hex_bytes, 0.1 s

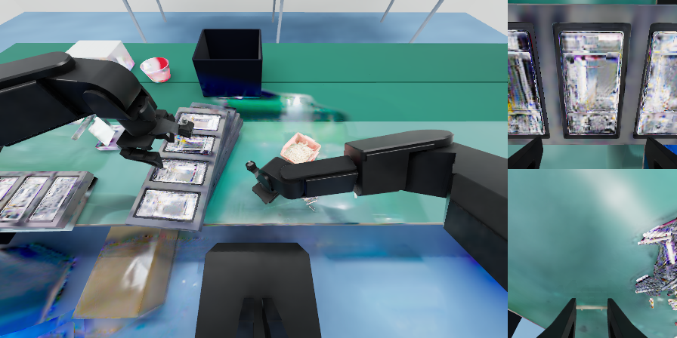R 53 531 194, 0 100 -1, 74 0 67, 22. L -226 329 237, 0 100 0, -9 0 -100, 76. Base. Camera 573, 0 87 49, 100 0 0

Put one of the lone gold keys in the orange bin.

7F37F27F280B8047F4D148008008008008008003CE800800800
